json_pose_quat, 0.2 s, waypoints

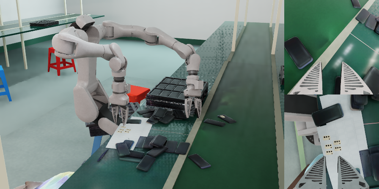R 314 -240 66, 0 0 -100, 100 -9 0, 37. L 657 47 39, 14 -42 -90, -79 -59 16, 60. Camera 953 -1671 799, -32 88 -34, 94 34 0
{"right": {"position": [0.314, -0.240, 0.066], "rotation": [0.002, 0.738, 0.675, 0.001], "gripper": 0.037}, "left": {"position": [0.657, 0.047, 0.039], "rotation": [0.166, 0.878, -0.421, 0.157], "gripper": 0.060}}

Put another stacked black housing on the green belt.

{"right": {"rotation": [0.002, 0.738, 0.675, 0.002]}, "left": {"position": [0.616, 0.068, 0.042], "rotation": [0.185, 0.866, -0.454, 0.102]}}
